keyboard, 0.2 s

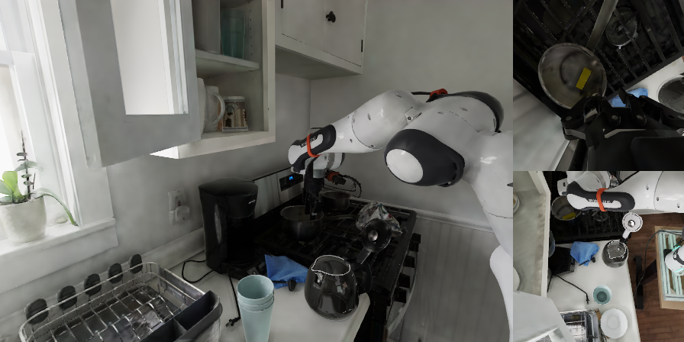R 207 397 935, -5 99 9, 22 10 -97, 45. Camera 566, 0 22 97, 100 2 0

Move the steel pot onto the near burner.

> d1 s1 x1
